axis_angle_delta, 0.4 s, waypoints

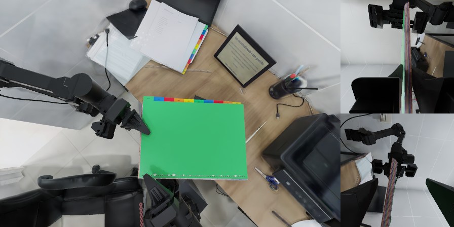R 51 -94 331, 15 99 5, -11 -3 99, 86. L 117 -5 319, 17 -99 -2, -2 2 -100, 7. Camera 137 -79 762, 14 14 -98, 70 -71 0

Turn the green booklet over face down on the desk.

right gripper: 8.6
left position: 9.9 4.7 4.1; rotation: 0.39 0.27 0.88 24.2; gripper: 0.0
